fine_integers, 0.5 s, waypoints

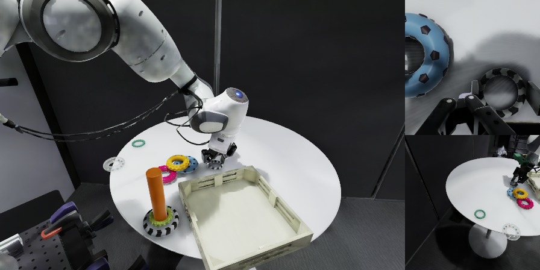R 696 -18 15, 11 32 -94, 94 -34 -1, 58. Camera 185 -484 536, 60 63 -49, 72 -69 0
69600,-1843,1453,-23832,-16697,-4107,5845

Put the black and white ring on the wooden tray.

69640,-1804,1444,-23874,-16638,-4169,8760
